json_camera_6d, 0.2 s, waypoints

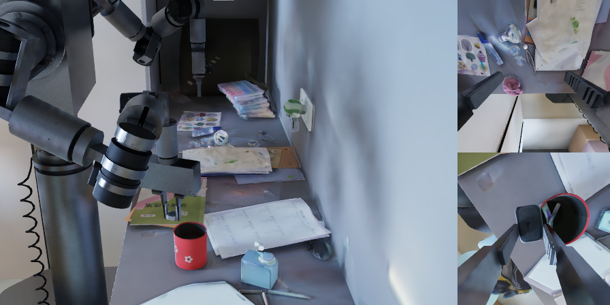R -140 154 1364, 2 89 45, 94 14 -31, 27. L -105 -224 1944, 0 92 40, 5 40 -92, 78. Camera 818, 0 -92 -40
{"right": {"position": [-0.140, 0.154, 1.364], "rotation": [0.337, -0.429, 0.838, 0.941, 0.136, -0.309], "gripper": 0.027}, "left": {"position": [-0.105, -0.224, 1.944], "rotation": [0.999, -0.022, 0.045, 0.050, 0.398, -0.916], "gripper": 0.078}}

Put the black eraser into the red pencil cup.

{"right": {"position": [-0.129, 0.157, 1.361], "rotation": [0.336, -0.429, 0.839, 0.942, 0.136, -0.307], "gripper": 0.000}, "left": {"position": [-0.105, -0.224, 1.944], "rotation": [0.999, -0.023, 0.045, 0.050, 0.399, -0.916], "gripper": 0.077}}
